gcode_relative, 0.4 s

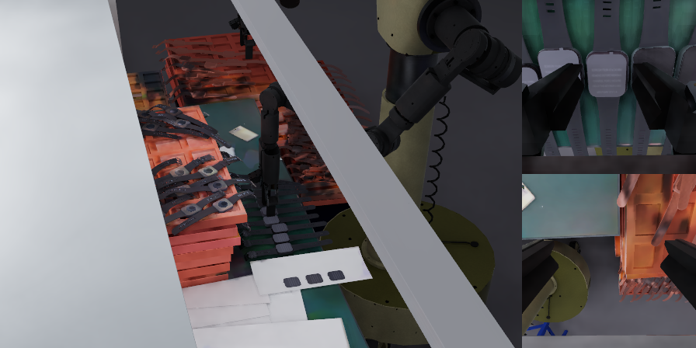R 457 -425 193, 0 -2 -100, -3 -100 2, 78. L 525 190 28, 1 0 -100, -1 -100 0, 43. Base. Camera 927 1879 1364, -18 -80 -58, -98 22 0

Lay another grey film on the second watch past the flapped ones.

T2 G91 G1 X-2.2 Y8.7 Z20.8 A-0.1 B-0.5 C-0.2 S44.6
M100 (base) 0.0 -0.1 -0.1
